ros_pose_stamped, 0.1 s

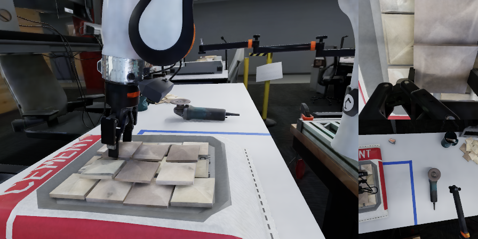R 558 75 96, 18 1 -98, -5 100 0, 74. Camera 307 488 310, 22 -92 -31, -97 -22 -6
pose: {position: {x: 0.5581, y: 0.0753, z: 0.0959}, orientation: {x: -0.027, y: 0.995, z: 0.002, w: 0.093}}
gripper: {position: 0.0740}

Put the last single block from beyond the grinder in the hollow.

pose: {position: {x: 0.5620, y: 0.0770, z: 0.0970}, orientation: {x: -0.028, y: 0.995, z: 0.003, w: 0.094}}
gripper: {position: 0.0477}
